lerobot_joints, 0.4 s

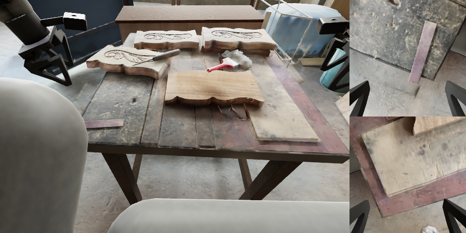R joints -36 103 -11 -127 34 36 -79, 441 -327 168, 8 25 -97, 94 -34 0, 89. L joints -35 104 -10 -127 35 36 -78, 442 332 168, 9 -24 -97, -94 -35 0, 89. Torso joints 479. Base. Camera 63 57 407, 69 1 -72, 2 -100 1
{"right_j1.pos": -35.8, "right_j2.pos": 102.8, "right_j3.pos": -10.5, "right_j4.pos": -127.0, "right_j5.pos": 33.7, "right_j6.pos": 36.2, "right_j7.pos": -78.5, "right_grip.pos": 99, "left_j1.pos": -35.2, "left_j2.pos": 103.9, "left_j3.pos": -10.1, "left_j4.pos": -126.6, "left_j5.pos": 34.8, "left_j6.pos": 35.7, "left_j7.pos": -77.6, "left_grip.pos": 99, "t1.pos": 478.8, "forward.pos": 0.0, "left.pos": 0.0, "turn_left.pos": 0.0}

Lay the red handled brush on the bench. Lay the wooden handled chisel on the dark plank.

{"right_j1.pos": -35.8, "right_j2.pos": 102.8, "right_j3.pos": -10.6, "right_j4.pos": -127.0, "right_j5.pos": 33.8, "right_j6.pos": 36.2, "right_j7.pos": -78.5, "right_grip.pos": 99, "left_j1.pos": -35.2, "left_j2.pos": 103.9, "left_j3.pos": -10.1, "left_j4.pos": -126.6, "left_j5.pos": 34.8, "left_j6.pos": 35.7, "left_j7.pos": -77.6, "left_grip.pos": 99, "t1.pos": 478.8, "forward.pos": 20.2, "left.pos": -0.2, "turn_left.pos": 0.0}
